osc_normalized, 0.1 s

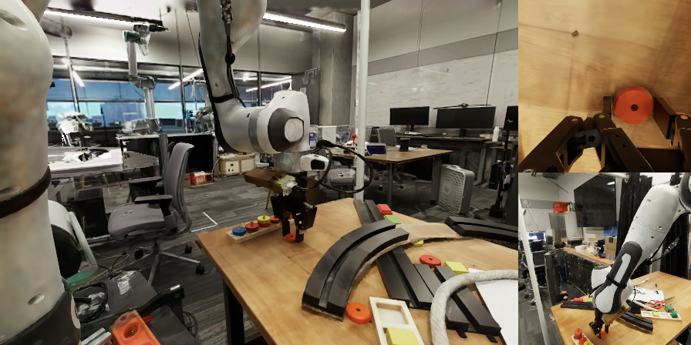R 506 112 15, 0 -1 -100, 5 100 -1, 41. Camera 61 -295 305, 63 75 -21, 76 -65 -3

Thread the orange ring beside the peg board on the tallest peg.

[0.000, 0.000, 0.000, 0.000, 0.000, 0.000, 0.98]
